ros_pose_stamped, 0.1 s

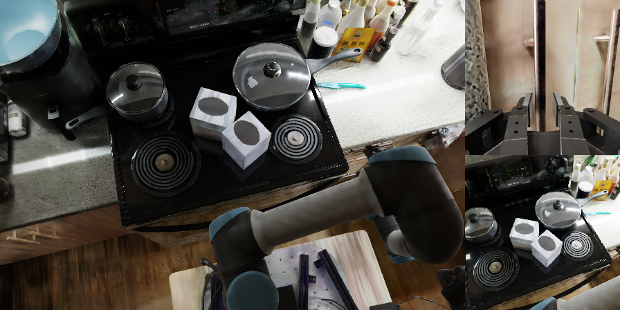R 274 -633 -135, 84 -14 -52, -51 9 -85, 23. Camera 63 24 1038, 32 -14 -94, -39 -92 0
pose: {position: {x: 0.2740, y: -0.6328, z: -0.1352}, orientation: {x: -0.565, y: 0.665, z: -0.372, w: 0.317}}
gripper: {position: 0.0227}

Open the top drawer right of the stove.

pose: {position: {x: 0.2568, y: -0.6292, z: -0.1324}, orientation: {x: -0.588, y: 0.691, z: -0.320, w: 0.271}}
gripper: {position: 0.0128}
